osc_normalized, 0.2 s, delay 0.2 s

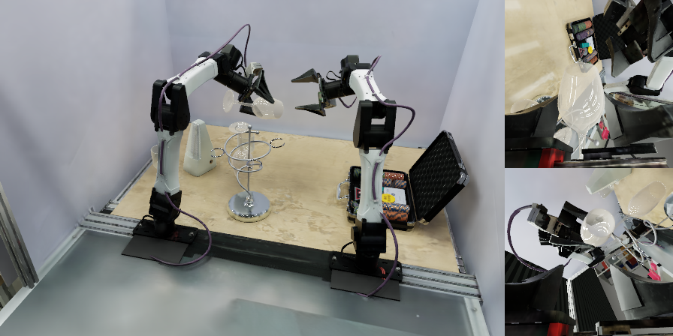R 376 -38 353, -1 95 -31, -59 -25 -77, 88. L 364 67 304, 20 -83 -52, -23 -56 80, 76. Camera -829 -173 859, 81 19 -55, 23 -97 0

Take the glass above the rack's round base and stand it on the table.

[0.002, 0.007, -0.009, -0.007, 0.002, 0.005, -1.00, -0.001, -0.021, 0.009, -0.006, -0.015, -0.017, -0.40]
